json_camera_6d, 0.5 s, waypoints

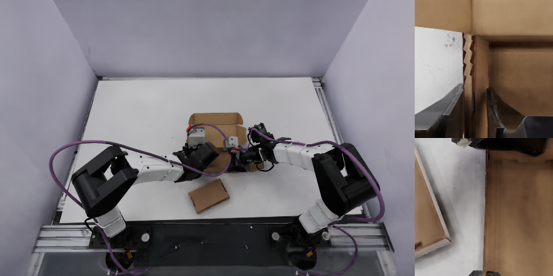R 82 116 882, -81 34 48, -1 -83 56, 2. L -47 82 912, -3 -29 96, 100 -2 2, 14. Camera 862, 0 -51 -86
{"right": {"position": [0.082, 0.116, 0.882], "rotation": [-0.589, -0.444, -0.675, -0.014, -0.830, 0.558], "gripper": 0.002}, "left": {"position": [-0.047, 0.082, 0.912], "rotation": [-0.016, -0.956, -0.294, 1.000, -0.023, 0.020], "gripper": 0.014}}

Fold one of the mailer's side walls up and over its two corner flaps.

{"right": {"position": [0.082, 0.115, 0.882], "rotation": [-0.590, -0.445, -0.674, -0.018, -0.828, 0.561], "gripper": 0.000}, "left": {"position": [-0.050, 0.077, 0.914], "rotation": [-0.012, -0.951, -0.310, 1.000, -0.019, 0.019], "gripper": 0.000}}
